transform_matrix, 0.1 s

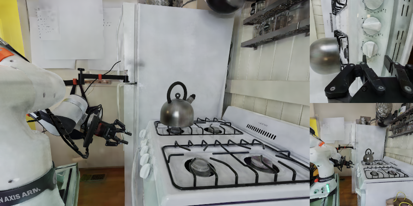R 311 247 -3, 88 -30 -37, -36 9 -93, 44. Camera 159 -394 290, 41 90 -17, 91 -41 3
matrix: -0.316 -0.359 0.878 0.311 -0.948 0.095 -0.302 0.247 0.026 -0.928 -0.371 -0.003; gripper: 0.044

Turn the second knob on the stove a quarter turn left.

matrix: -0.314 -0.360 0.879 0.311 -0.949 0.090 -0.303 0.247 0.030 -0.929 -0.370 -0.002
